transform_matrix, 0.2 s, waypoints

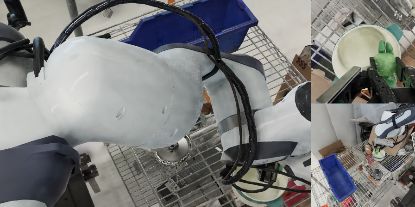R 727 -29 90, 9 14 -99, 65 74 16, 35. Camera 365 -259 904, 20 49 -85, 92 -39 0
matrix: -0.754 0.651 0.089 0.727 0.656 0.742 0.138 -0.029 0.024 0.162 -0.986 0.090; gripper: 0.035

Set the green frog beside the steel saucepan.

matrix: -0.754 0.653 0.071 0.658 0.656 0.744 0.123 -0.025 0.027 0.139 -0.990 0.141; gripper: 0.000
